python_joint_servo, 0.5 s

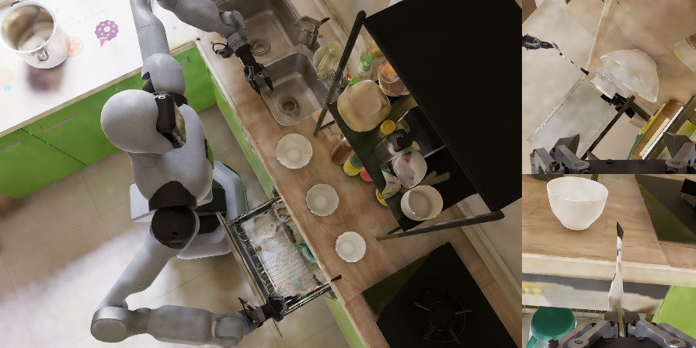R joints -125 49 78 112 37 -11 -34, 332 -488 469, 82 16 -55, 30 -94 17, 5. L joints 18 10 56 -99 82 1 -67, 335 285 568, 37 -91 -21, 63 41 -66, 85. Camera 222 -351 1873, 3 23 -97, 99 -14 0
right.servo_j([-2.179, 0.852, 1.367, 1.957, 0.641, -0.186, -0.599])
right.gripper.move(0.005)
left.servo_j([0.308, 0.169, 0.984, -1.734, 1.431, 0.026, -1.163])
left.gripper.move(0.085)

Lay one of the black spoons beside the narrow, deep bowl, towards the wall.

right.servo_j([-2.019, 0.732, 1.233, 1.931, 0.666, -0.278, -0.495])
right.gripper.move(0.000)
left.gripper.move(0.086)
